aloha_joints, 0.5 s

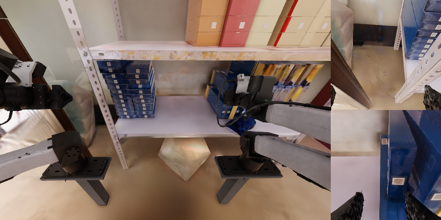R joints -5 33 11 6 -4 -1, 281 -329 161, 96 -4 -28, -4 -100 1, 45. L joints -50 8 54 -90 -40 -35, 107 356 236, 85 0 -52, 3 -100 3, 92. Camera -236 -4 426, 82 -1 -57, -1 -100 0
[-0.873, 0.140, 0.937, -1.562, -0.705, -0.606, 0.98, -0.093, 0.574, 0.184, 0.112, -0.061, -0.025, 0.48]

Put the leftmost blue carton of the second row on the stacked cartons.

[-0.873, 0.140, 0.937, -1.562, -0.705, -0.606, 1.00, -0.120, 0.560, 0.211, 0.061, -0.056, -0.016, 0.47]
